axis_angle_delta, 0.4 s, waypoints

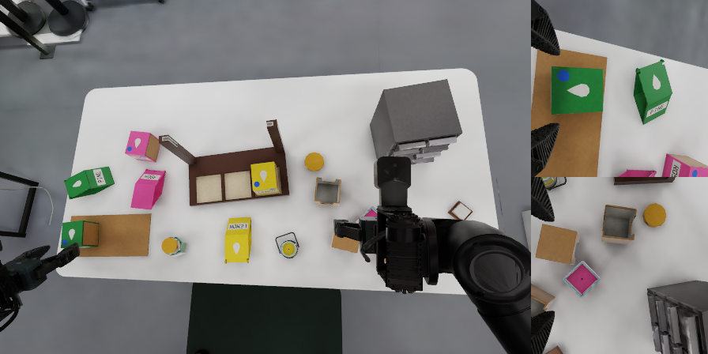R 380 -315 168, 25 0 -97, 0 -100 0, 95. L 307 451 92, 49 6 -87, 13 -99 0, 78. Camera 305 -201 861, 24 16 -96, 4 -99 -15

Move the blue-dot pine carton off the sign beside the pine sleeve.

right position: 0.0 0.0 0.0; rotation: 0.08 0.46 0.89 0.1
left position: 2.5 0.2 -4.4; rotation: -0.24 -0.95 -0.18 0.1; gripper: 7.8
